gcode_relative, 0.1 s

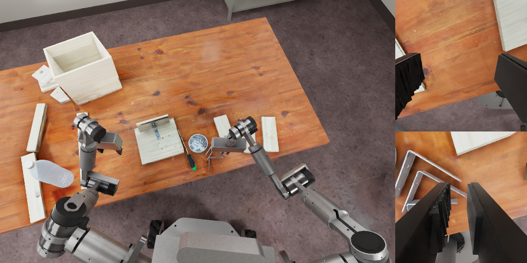R 422 -56 60, 9 1 -100, 7 -100 -1, 16. L 343 449 157, -1 0 -100, 1 -100 0, 72. Camera 52 52 1172, 38 3 -92, 10 -100 1

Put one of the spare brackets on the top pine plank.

T1 G91 G1 X-16.6 Y16.8 Z-0.9 A-0.1 B1.2 C-0.2 S14.6
